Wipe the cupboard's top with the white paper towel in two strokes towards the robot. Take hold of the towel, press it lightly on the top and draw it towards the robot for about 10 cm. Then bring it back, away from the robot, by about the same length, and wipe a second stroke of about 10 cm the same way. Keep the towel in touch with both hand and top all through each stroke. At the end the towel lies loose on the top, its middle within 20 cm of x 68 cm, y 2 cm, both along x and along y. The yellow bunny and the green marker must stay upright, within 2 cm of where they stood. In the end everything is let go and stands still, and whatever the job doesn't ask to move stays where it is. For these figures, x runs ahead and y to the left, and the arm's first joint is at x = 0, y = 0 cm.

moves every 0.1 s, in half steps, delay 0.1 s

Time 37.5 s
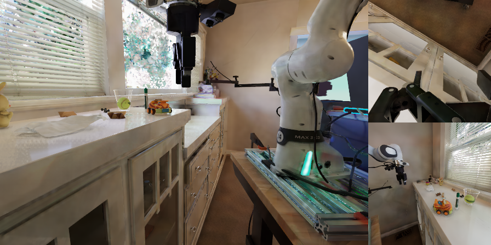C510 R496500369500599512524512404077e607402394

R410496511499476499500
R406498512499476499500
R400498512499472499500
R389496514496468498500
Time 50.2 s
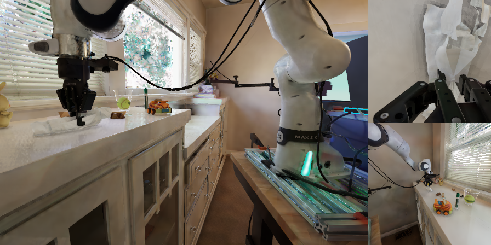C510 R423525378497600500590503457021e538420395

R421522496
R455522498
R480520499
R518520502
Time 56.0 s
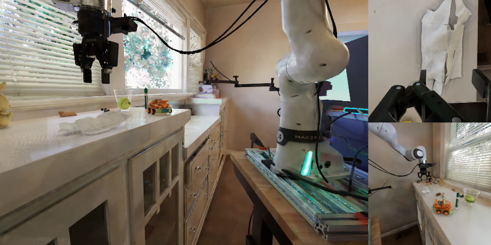C510 R440497379495600502591505458065e559406395

hold
hold
hold
hold
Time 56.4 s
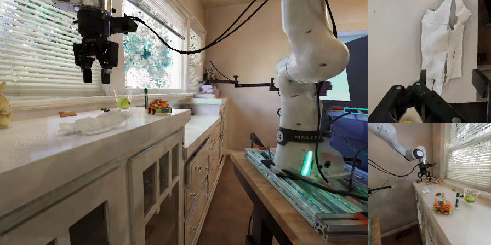C510 R440497379495600502591505458065e559406395

hold
hold
hold
hold
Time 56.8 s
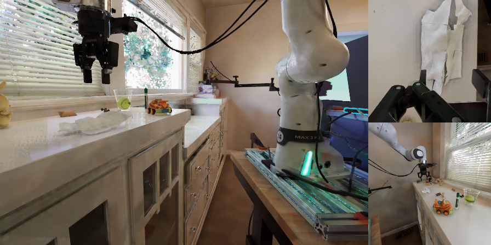C510 R440498379495600502591505458065e559406395

done
